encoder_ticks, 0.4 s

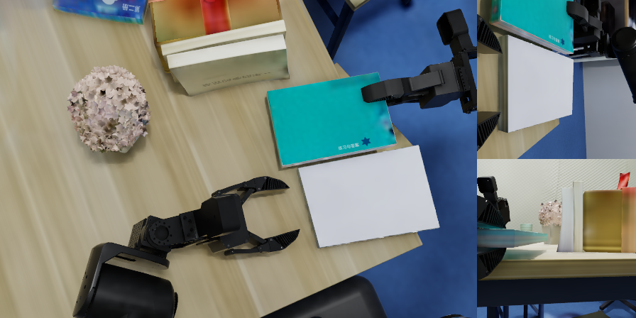R joints -23 -43 22 -55 -59 68 84, 394 -253 29, 23 97 1, 1 0 -100, 20. L joints -2 30 -33 -114 0 15 -64, 268 -53 29, -14 -89 -43, -99 16 -1, 67. Camera 216 58 901, 18 -7 -98, -38 -93 0
1783,1564,2304,1418,1379,2822,2998,20,2022,2390,1671,756,2043,2221,1324,67

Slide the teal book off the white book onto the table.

1750,1592,2347,1491,1422,2782,3045,0,2023,2390,1671,756,2044,2221,1323,66
